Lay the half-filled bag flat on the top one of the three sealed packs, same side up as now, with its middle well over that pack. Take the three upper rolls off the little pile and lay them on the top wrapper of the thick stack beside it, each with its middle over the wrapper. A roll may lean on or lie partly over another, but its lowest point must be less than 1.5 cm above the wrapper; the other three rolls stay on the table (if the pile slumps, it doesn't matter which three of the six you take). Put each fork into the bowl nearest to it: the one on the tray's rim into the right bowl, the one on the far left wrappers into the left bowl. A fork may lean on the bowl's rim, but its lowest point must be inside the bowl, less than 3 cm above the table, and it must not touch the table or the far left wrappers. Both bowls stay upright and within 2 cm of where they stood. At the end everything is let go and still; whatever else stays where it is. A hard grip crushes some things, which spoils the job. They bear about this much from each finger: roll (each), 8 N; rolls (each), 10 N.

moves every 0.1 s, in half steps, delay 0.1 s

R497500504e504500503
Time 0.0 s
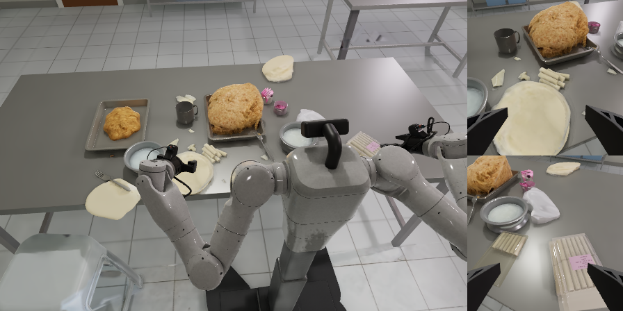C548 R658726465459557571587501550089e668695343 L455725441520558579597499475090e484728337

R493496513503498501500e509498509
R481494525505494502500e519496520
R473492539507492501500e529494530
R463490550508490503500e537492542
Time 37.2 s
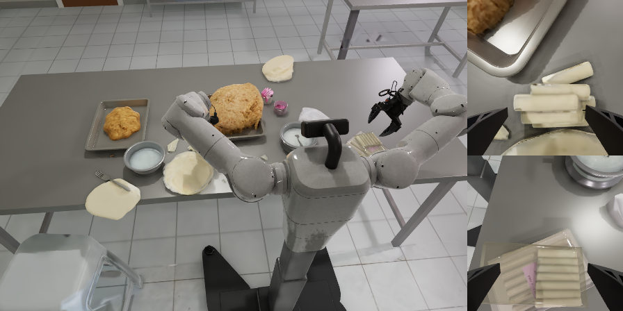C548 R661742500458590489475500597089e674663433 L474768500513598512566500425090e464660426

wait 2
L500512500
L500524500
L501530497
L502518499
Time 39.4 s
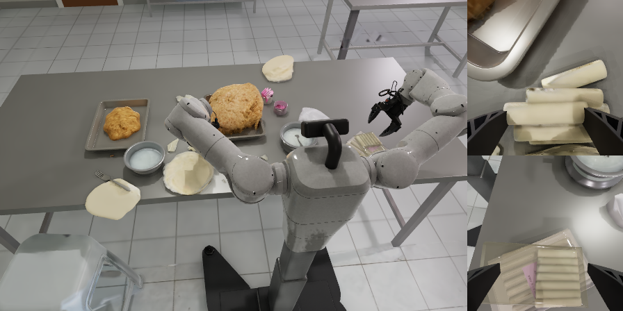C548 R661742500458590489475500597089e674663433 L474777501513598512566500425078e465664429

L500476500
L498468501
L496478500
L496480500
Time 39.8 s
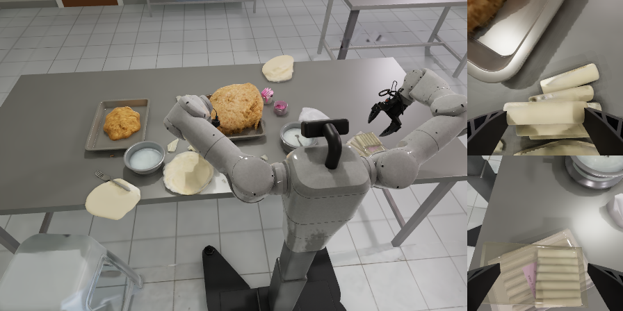C548 R661742500458590489475500597089e674663433 L475773501513598512566500425078e465662428

L495476498
L495474498
L495486498
L495496498
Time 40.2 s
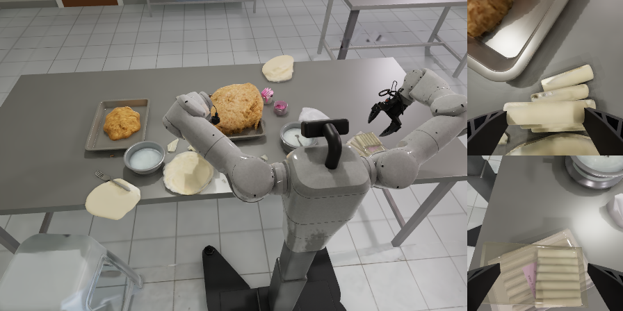C548 R661742500458590489475500597089e674663433 L475769501513598512566500425078e464660427

L495500498
L495500498
L495500498
L495500498
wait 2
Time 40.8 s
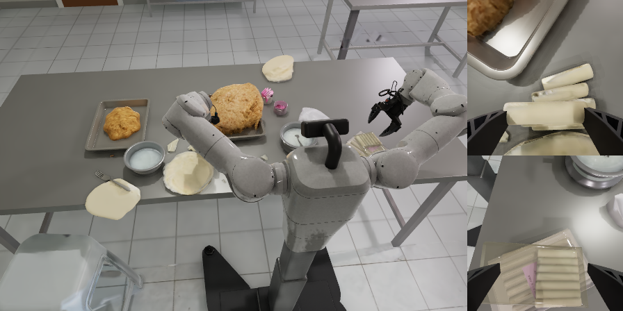C548 R661742500458590489475500597089e674663433 L474768501513598512566500425078e464660427

hold
L486496494e496496493
L451488473501500506500e485482474
L410478447501498511500e471470447
L389474422503496510500e462464425
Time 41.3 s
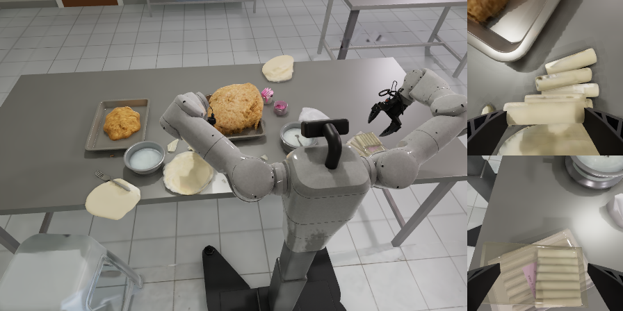C548 R661742500458590489475500597089e674663433 L467767497510599511566502425078e462658423

L391478401503496505500e457468407
L416490388e458478400
L451504390499498494500e462492403
L485514404501500488500e468504415
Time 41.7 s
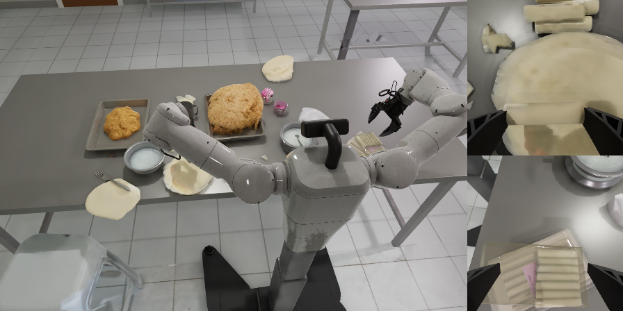C548 R661742500458590489475500597089e674663433 L447765475506599511567504426078e454652406

L505518430503502487500e477510433
L511512461502502490500e486510460
L507502487e495504485
hold
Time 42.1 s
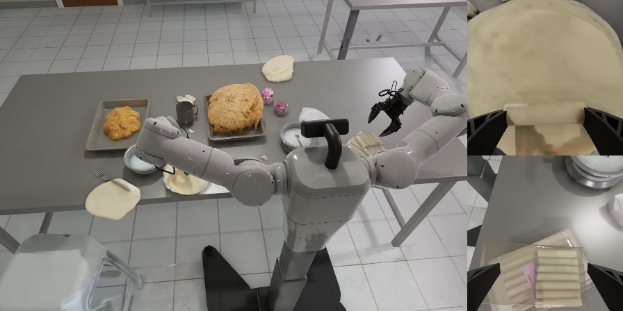C548 R661742500458590489475500597089e674663433 L447768462513599511566500425078e450654394

hold
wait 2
L502508499
L502516499
L502514499
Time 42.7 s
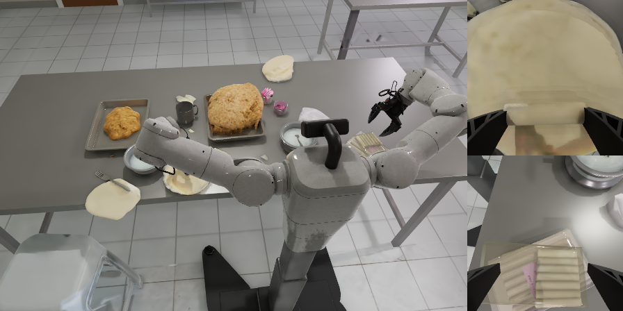C548 R661742500458590489475500597089e674663433 L447769462513598512566500425078e450654394

L500512500
L497512504
L498514501
L498508501501500502514
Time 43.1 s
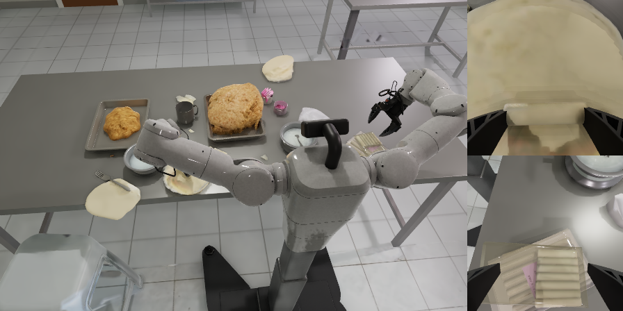C548 R661742500458590489475500597089e674663433 L448772462514598511566500425078e449655395

L498502501501500502512
L500500500500500500507
hold
hold
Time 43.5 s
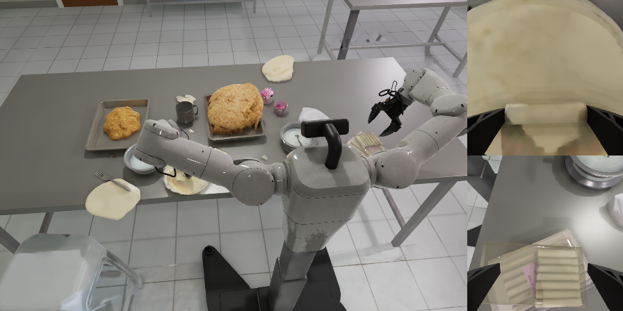C548 R661742500458590489475500597089e674663433 L448772462513598512566500425089e449656395

hold
L498488501
L498476501
L499478503
L501478502
L502476499
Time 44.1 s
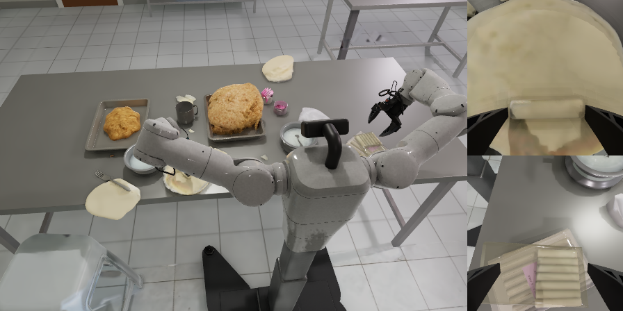C548 R661742500458590489475500597089e674663433 L447769462513598512566500425089e450654393

L501482502
L499492503
hold
hold
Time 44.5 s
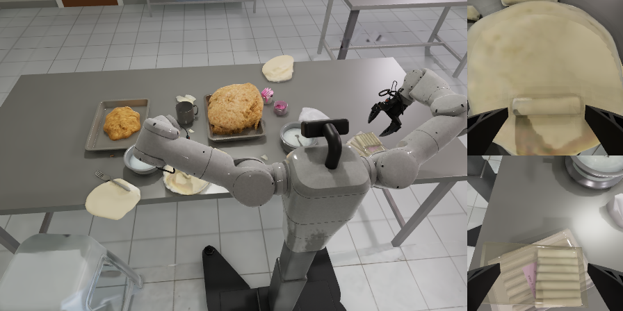C548 R661742500458590489475500597089e674663433 L447766462513598512566500425089e450652393

L499496507498498501500e505494511
L496488527498496505500e515482535
L498482557499496507500e528474564
L516486584499496507500e543476593
L545500603e554486611
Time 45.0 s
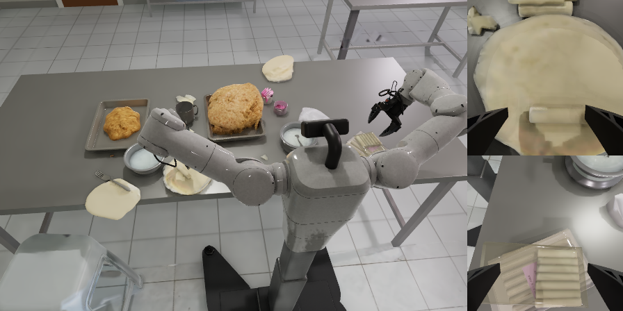C548 R661742500458590489475500597089e674663433 L448763471510599512569502428089e454650402

L580518605499504503500e562502619
L604534595499506498500e564516609
L605542570497508495500e556524588
L574534541497506495500e537522555
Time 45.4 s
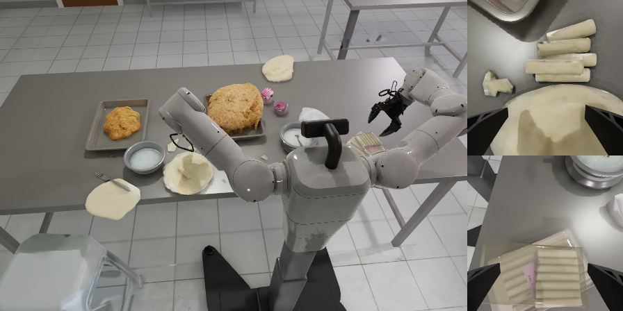C548 R661742500458590489475500597089e674663433 L464766492511599513569502427089e465649422

L532518515e514512524
L506506504
hold
L504500503
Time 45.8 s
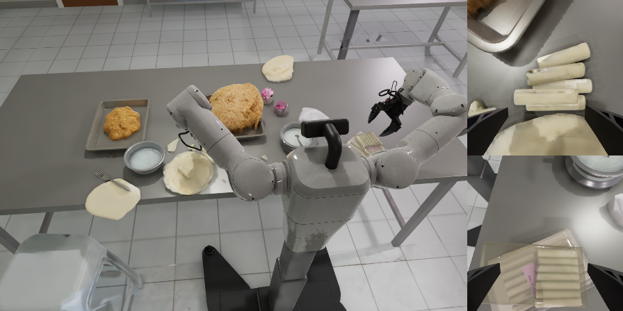C548 R661742500458590489475500597089e674663433 L470769495513598512567500426089e469652428

L504500503
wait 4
L504512503
L505524504
L506530504
L504520503
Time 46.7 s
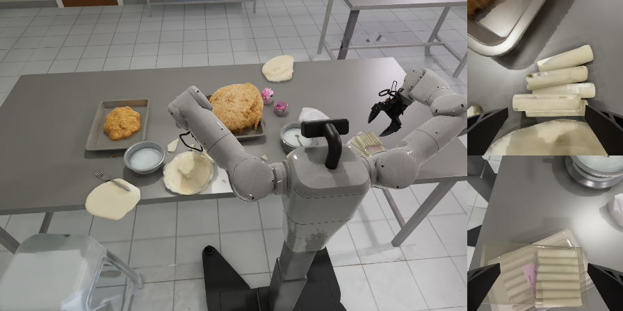C548 R661742500458590489475500597089e674663433 L471772496513598512567500426089e469653429

L503518501498498501500
L504520503
L504522500
L503520501
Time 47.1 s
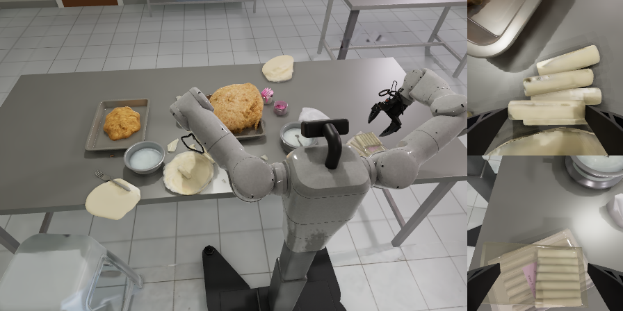C548 R661742500458590489475500597089e674663433 L472776496512599512568500427089e470656431

L500512500
L500504500500500500495
L500500500502500499495
L500500500502500499495
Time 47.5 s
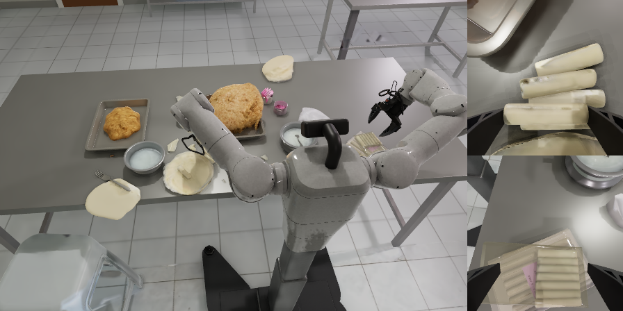C548 R661742500458590489475500597089e674663433 L472778497512599512568500427087e470658432

L501500497500500500495
L500500500500500500495
L500500500500500500495
L500500500500500500495
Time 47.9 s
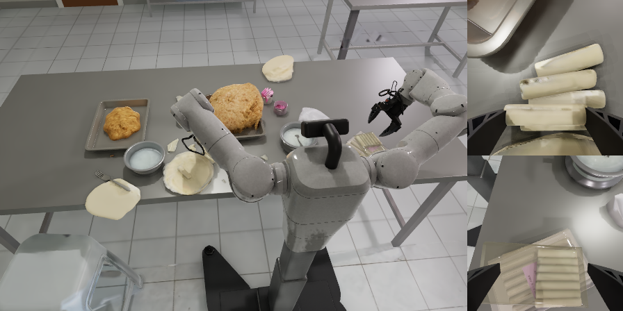C548 R661742500458590489475500597089e674663433 L472778497513598512568500427080e470658432

L500500500500500500495
L500500500500500500495
L500488500500500500508
L500476500
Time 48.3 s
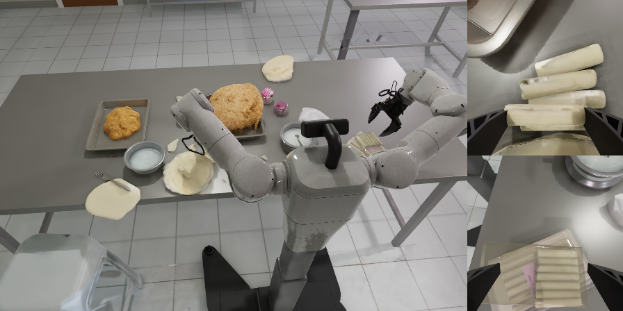C548 R661742500458590489475500597089e674663433 L472778497513598512568500427078e470657432

L498468501
L495480498
L495482498
L495478496
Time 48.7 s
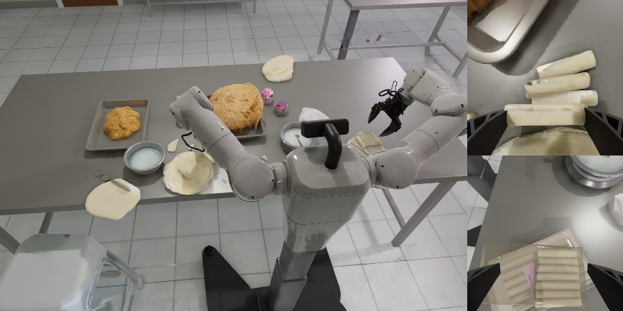C548 R661742500458590489475500597089e674663433 L473773497513598512568500426078e470654430

L497476499
L497486499
L496498497
L495502496
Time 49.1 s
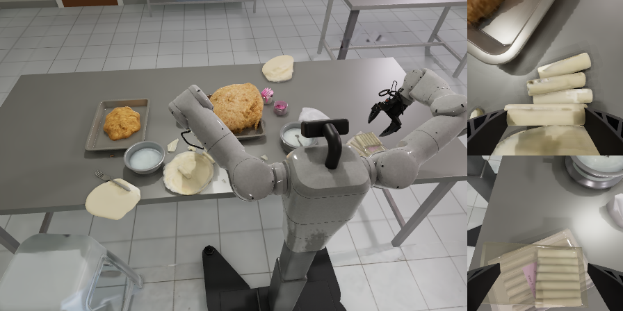C548 R661742500458590489475500597089e674663433 L473769497513598512568500426078e470652429

L498502496
L498502496
L498502496
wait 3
L477496485e492492488
L431486443501500506500e470476455
L394480397501500506500e450464415
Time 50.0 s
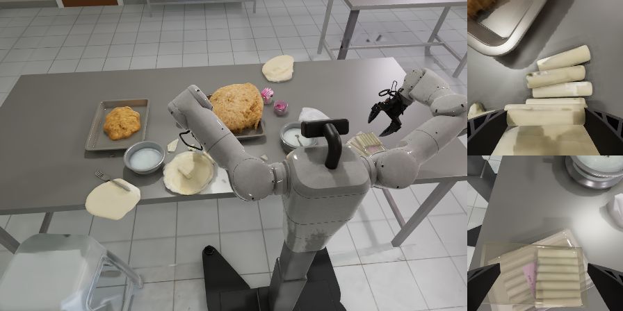C548 R661742500458590489475500597089e674663433 L468769493511599512567501426078e468651426

L408486372e442468395
L447498379502500495500e449480400
L486502420502502490500e466492430
L499498471e486498469
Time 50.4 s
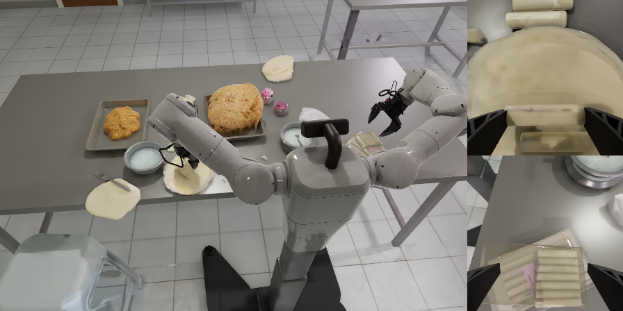C548 R661742500458590489475500597089e674663433 L453769469511599511566501425078e459646410

L502496499
L502498504
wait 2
L501506502
L501514502
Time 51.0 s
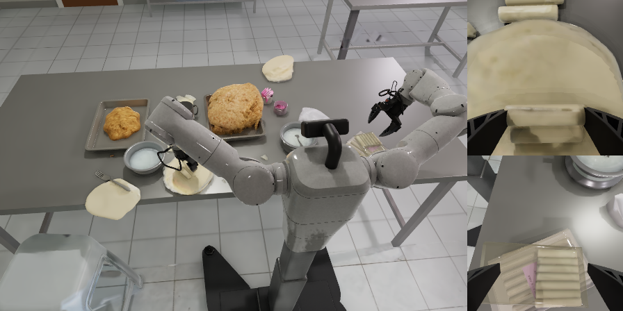C548 R661742500458590489475500597089e674663433 L453769467513598512566500425078e458646406

L500512500
L500512500
L499514503
L500514500
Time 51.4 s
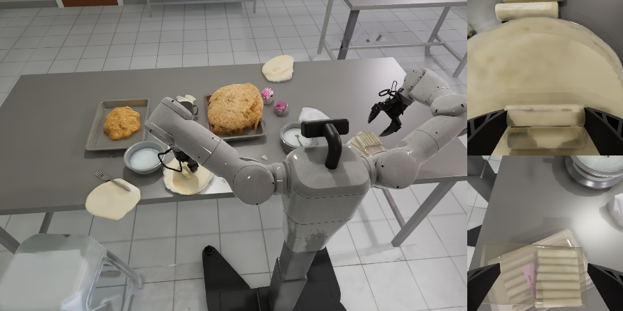C548 R661742500458590489475500597089e674663433 L453771467513598512566500425078e457647407

L500508500500500500514
L501502502500500500512
L499500503500500500507
hold
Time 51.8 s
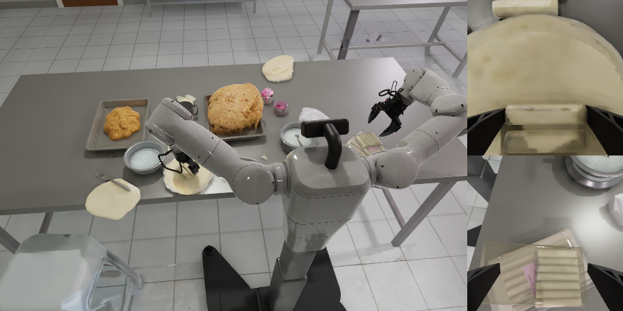C548 R661742500458590489475500597089e674663433 L453772467513598511566500425089e457648408

hold
hold
L501488502
L500476500
L498478501
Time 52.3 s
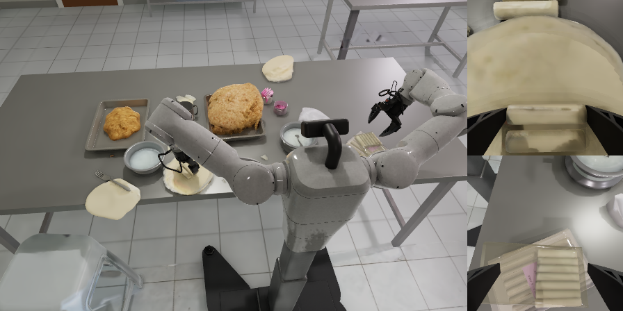C548 R661742500458590489475500597089e674663433 L453771467514598511566500425089e457647407

L498480501
L499476498
L500482500
L498494501
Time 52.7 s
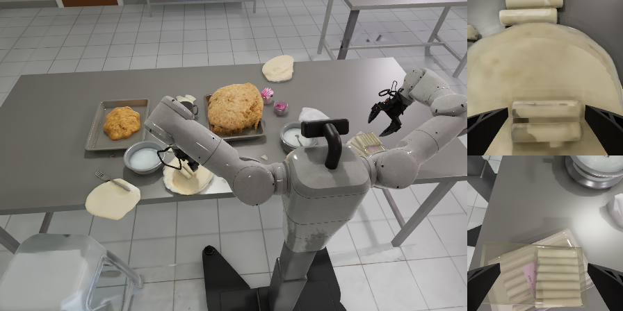C548 R661742500458590489475500597089e674663433 L453767468514598512566500425089e458645406

hold
hold
L502498513499498503500e505498511
L514496554501492506500e521498541
L539496604504486507500e538506575
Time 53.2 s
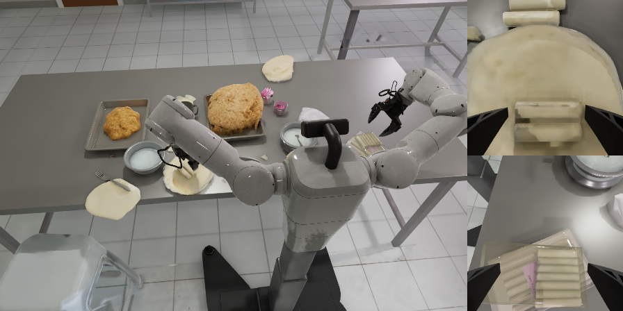C548 R661742500458590489475500597089e674663433 L454766470512599512568501427089e459645408

L578510622503486505500e552518597
L613530613500488500500e556532602
L626540584495492494500e553540587
L593534547495496494500e536532558
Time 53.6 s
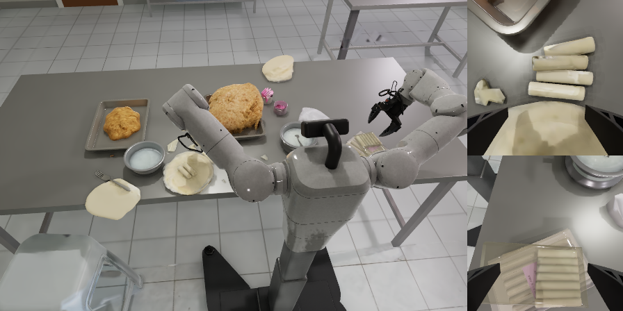C548 R661742500458590489475500597089e674663433 L471768494509598515576503435089e468648424

L540520518e517516525
L507508501
hold
hold
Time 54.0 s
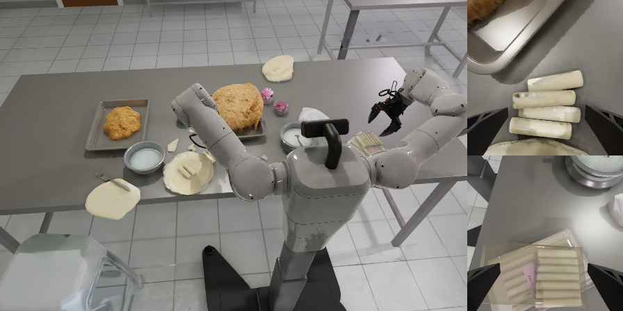C548 R661742500458590489475500597089e674663433 L479771497511598514577500436089e472652431

hold
L502512504
L503524505
L505530504500498500500
L504522503
L504518503
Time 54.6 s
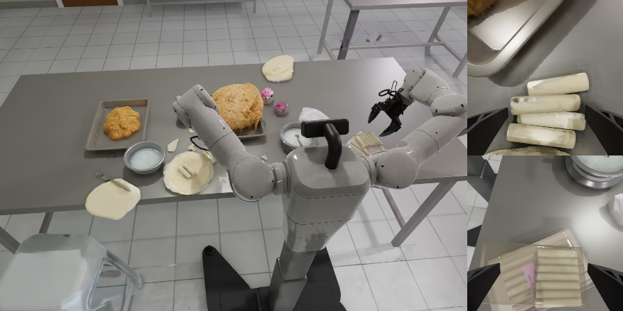C548 R661742500458590489475500597089e674663433 L479775498511598514577500437089e472654432

L505520504
L505522504
L504520503
L504512503500500500495
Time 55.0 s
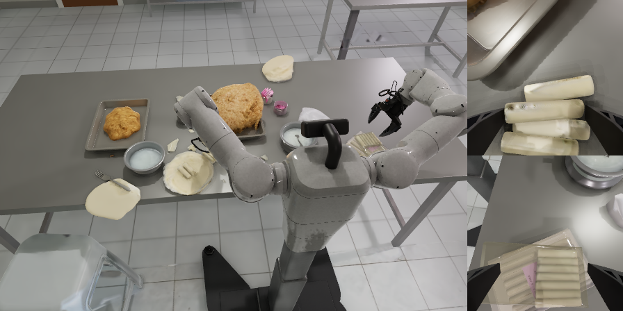C548 R661742500458590489475500597089e674663433 L480779499511598514578500437089e473657434

L503504501500500500495
L501500502500500500495
L501500502500500500495
L501500502500500500495
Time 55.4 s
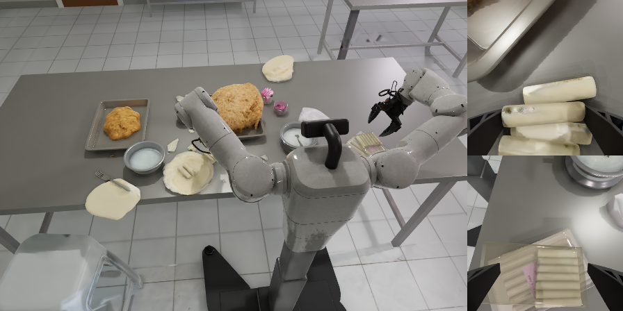C548 R661742500458590489475500597089e674663433 L480780499511599514578500437083e473658434

L501500502500500500495
L500498500500500500495
L500500500500500500495
L500500500500500500495
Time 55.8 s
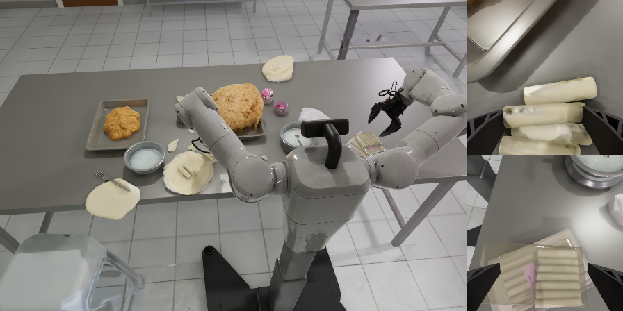C548 R661742500458590489475500597089e674663433 L480780499511599514578500437078e473658435

L500500500500500500495
L500500500500500500508
L500488500
L500476500
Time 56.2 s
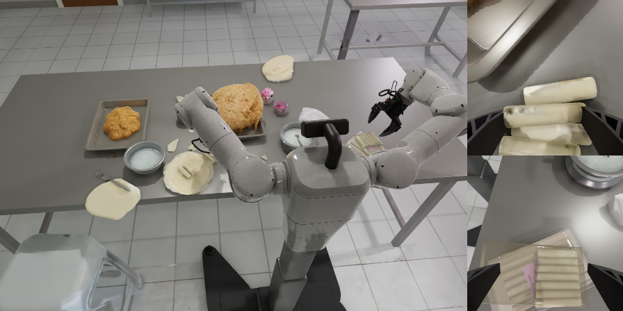C548 R661742500458590489475500597089e674663433 L480780499511599513578500437077e473658434

L499468503
L496472500
L495472498
L495470498
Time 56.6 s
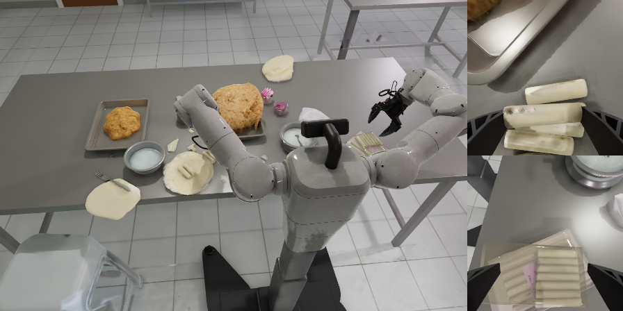C548 R661742500458590489475500597089e674663433 L481775499511598513578500437077e473654433

L496468500
L496480500
L496492500
L494500496
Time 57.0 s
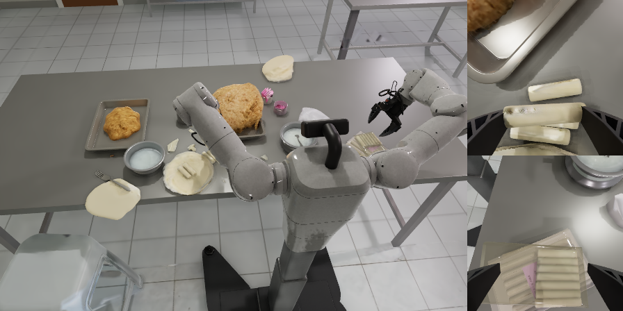C548 R661742500458590489475500597089e674663433 L481770499511598514578500437077e473651431

L494500496
hold
hold
hold
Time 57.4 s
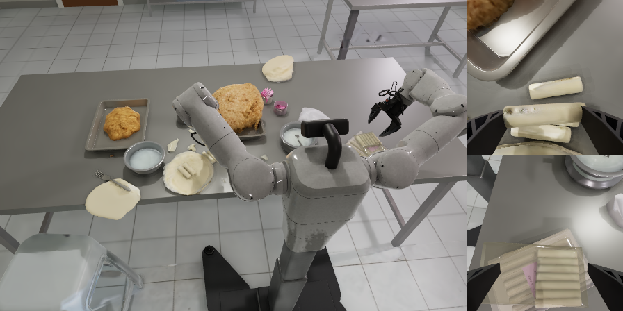C548 R661742500458590489475500597089e674663433 L480770499511599514578500437077e472651430

L480496488501502502500e493494490
L435488457502508504500e476478465
L397484416503516505500e460466435
L394486383501518502500e451464417
L428492380497516495500e457472419
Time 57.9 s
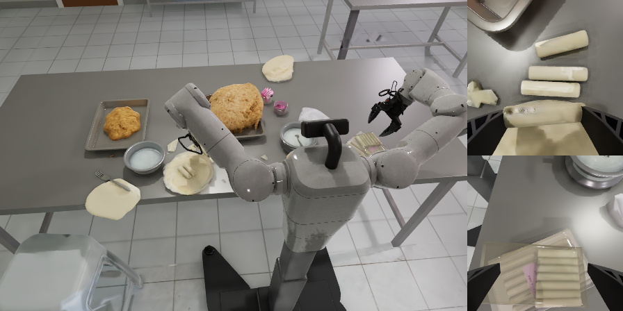C548 R661742500458590489475500597089e674663433 L466768486509599513571503430077e468647423

L465496417499510494500e471484443
L490496467e489494474
L500496496
L500498504
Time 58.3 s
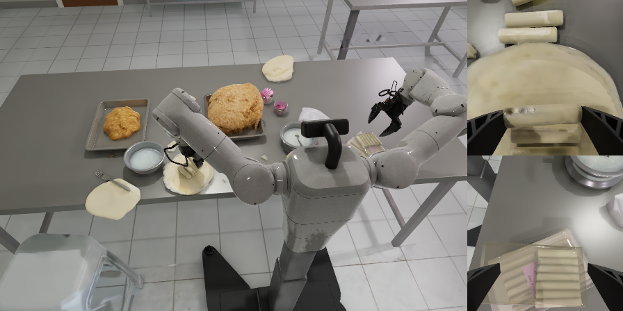C548 R661742500458590489475500597089e674663433 L459768472513599512566500425077e462643413

hold
hold
L499508503
L499516503
L502512499
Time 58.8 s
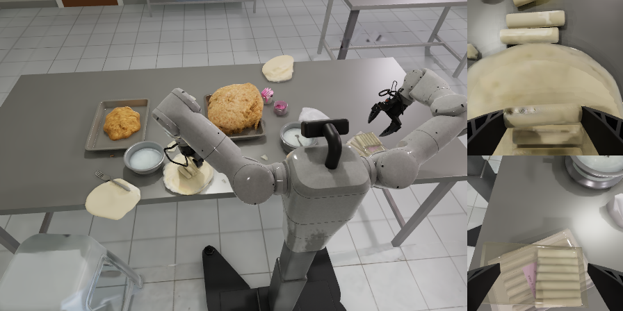C548 R661742500458590489475500597089e674663433 L458769472513598512566501425077e462644413

L502512499
L503514501
L502514499
L501506502499500498514
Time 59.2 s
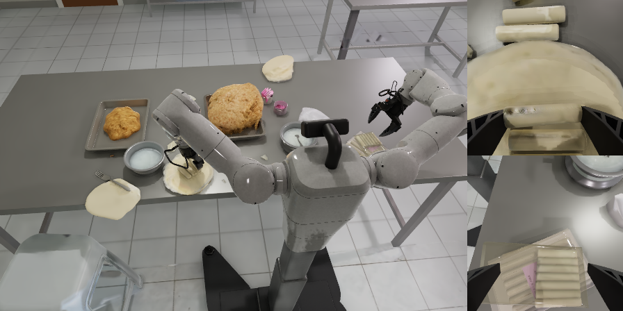C548 R661742500458590489475500597089e674663433 L459771472513598512566501425077e462645414

L501502502500500500514
L501500502500500500508
hold
hold
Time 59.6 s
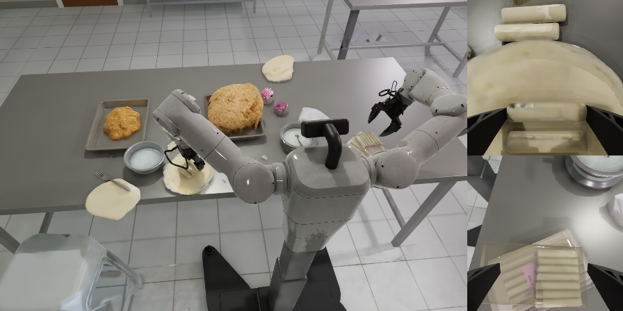C548 R661742500458590489475500597089e674663433 L459772472513598512566500425089e462646414

hold
L501488502
L500476500
L499478503
L500480500
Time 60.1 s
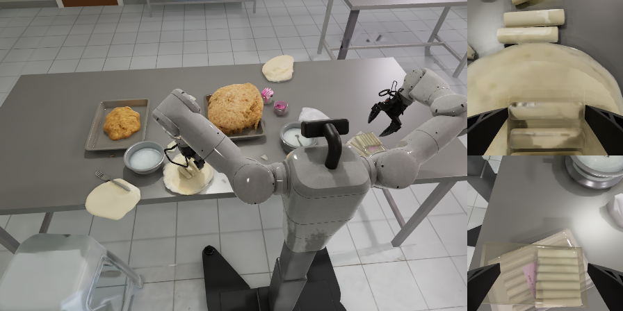C548 R661742500458590489475500597090e674663433 L459769472513598512566500425089e462644413

L499476498
L500482500
L500494500
hold
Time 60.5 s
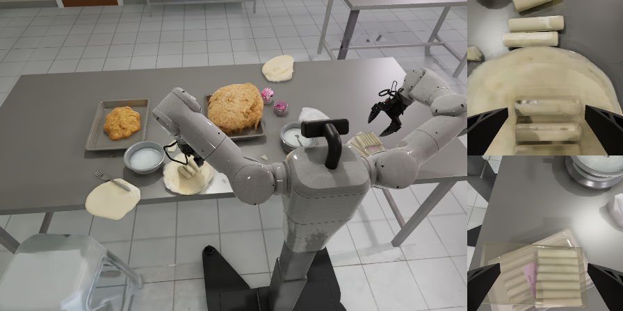C548 R661742500458590489475500597090e674663433 L459766473513598512566500425089e463642412

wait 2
L491496505503496501500e498498496
L469484523513486503500e492498484
L437468543524470503500e484498468
L403452556533452503500e476502452
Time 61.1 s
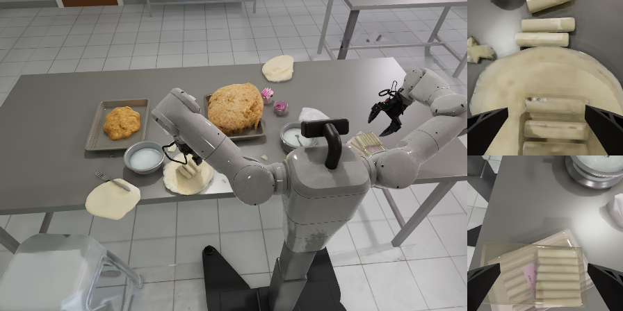C548 R661742500458590489475500597090e674663433 L455764476511598519572505430089e462642409

L371438559538440505500e470506441
L345430547543430505500e467512431
L326430523545422504500e466520423
L317438490541416502500e465530422
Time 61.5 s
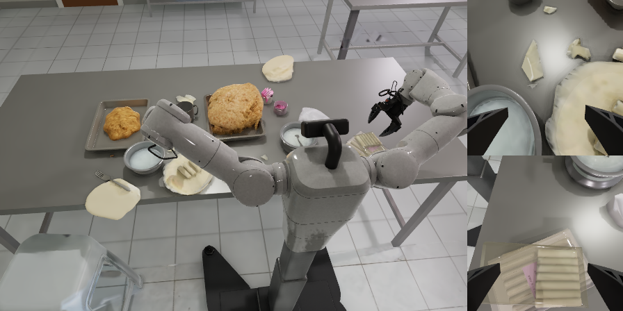C548 R661742500458590489475500597090e674663433 L426751486491588546594523474089e456644398

L323454460536414495500e466540425
L339478434531414491500e469548430
L363508415525416487500e473556438
L398534406515424481500e476562449
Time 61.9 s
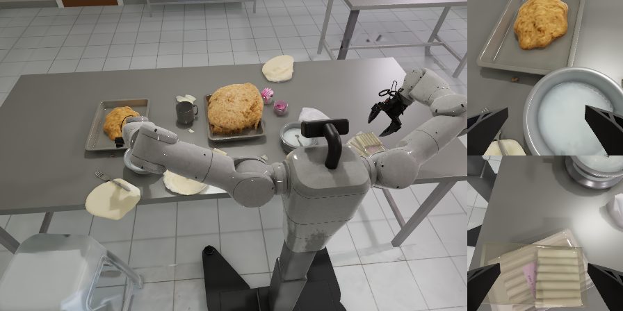C548 R661742500458590489475500597090e674663433 L390745476460577550589520541089e450652384

L433552408509432478500e479562459
L462562421506442477500e485560470
L488566437503454476500e487554480
L503558453501464479500e492546488
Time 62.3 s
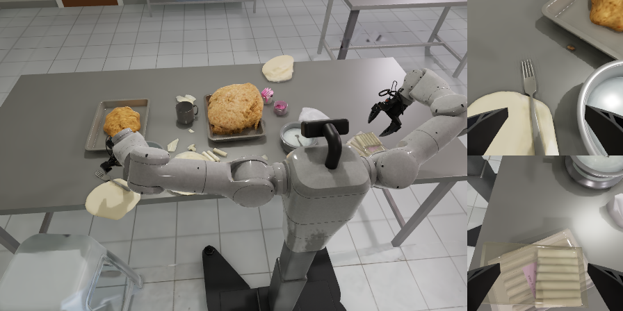C548 R661742500458590489475500597090e674663433 L377756456452582532562506578089e446663376

L510546470501474484500e495534494
L509528487501486488500e496522497
L504510495500494496500e499510498
hold
